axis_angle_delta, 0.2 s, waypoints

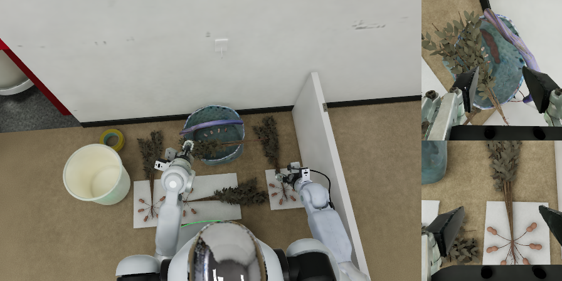R 408 -335 202, 58 11 -81, 4 -99 -10, 83. L 496 85 387, 66 -15 -74, 67 -32 67, 52. Camera 22 17 1636, 37 -2 -93, -9 -100 -2

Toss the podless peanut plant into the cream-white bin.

right position: -0.5 -1.5 -6.2; rotation: -0.35 0.92 0.19 9.8; gripper: 8.3
left position: 0.4 -4.0 -2.9; rotation: -0.71 0.69 0.13 15.0; gripper: 5.0
